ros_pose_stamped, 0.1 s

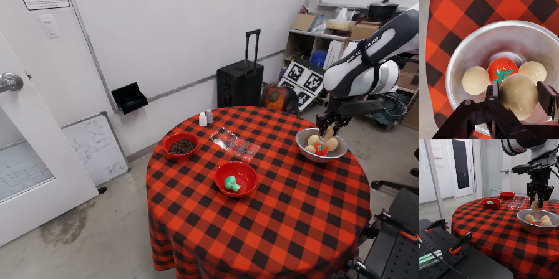R 471 -277 133, -1 1 -100, 57 82 0, 45. Camera 295 494 651, 59 -51 -63, -67 -74 -4
pose: {position: {x: 0.4712, y: -0.2770, z: 0.1335}, orientation: {x: -0.299, y: -0.954, z: -0.001, w: 0.005}}
gripper: {position: 0.0445}

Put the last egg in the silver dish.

pose: {position: {x: 0.4662, y: -0.2750, z: 0.1376}, orientation: {x: -0.301, y: -0.954, z: 0.001, w: 0.006}}
gripper: {position: 0.0043}
